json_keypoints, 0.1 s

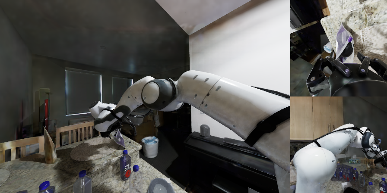R 835 -39 226, 26 -56 -79, 34 81 -47, 88. Camera 112 326 535, 71 -71 1, -71 -71 -2
{"arm": {"points": [804.5, 28.5, 320.6, 817.0, -82.7, 251.5, 853.7, 4.9, 200.9]}}

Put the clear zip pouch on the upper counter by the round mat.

{"arm": {"points": [806.1, 38.5, 337.8, 818.3, -72.8, 268.8, 855.0, 14.9, 218.0]}}
